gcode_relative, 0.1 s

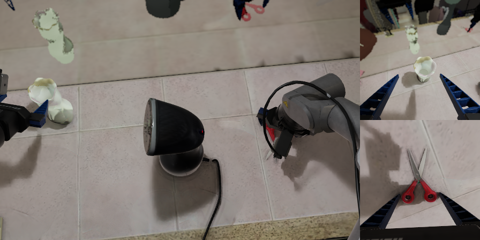R 460 -348 12, 7 -4 -100, 45 89 0, 101. L 530 320 219, 75 -20 -62, -27 -96 -1, 101. Camera 144 -16 983, 36 -4 -93, -11 -99 0

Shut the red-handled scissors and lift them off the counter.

T1 G91 G1 X0.6 Y-0.5 Z0.1
